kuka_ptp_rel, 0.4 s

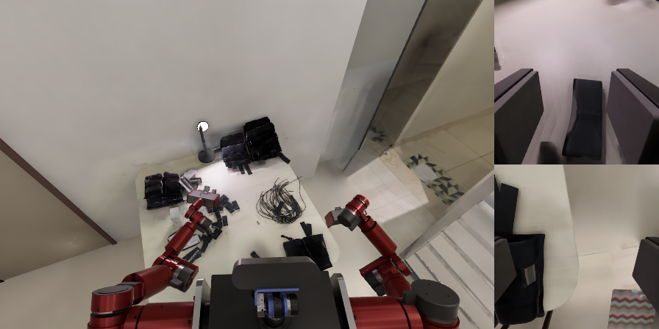R joints 139 -79 50 88 36 -110 -147, 433 -361 121, 17 3 -98, 18 -98 0, 77. L joints -117 -102 113 -46 22 23 -27, 684 261 35, 78 -21 -59, -26 -97 0, 39. Camera -85 39 1232, 62 1 -78, -2 -100 -3

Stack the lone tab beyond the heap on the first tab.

R: GRIP(77.8)
L: PTP_REL {A1 -0.78, A2 1.36, A3 2.75, A4 3.43, A5 -4.87, A6 -4.05, A7 2.66}
L: GRIP(37.6)
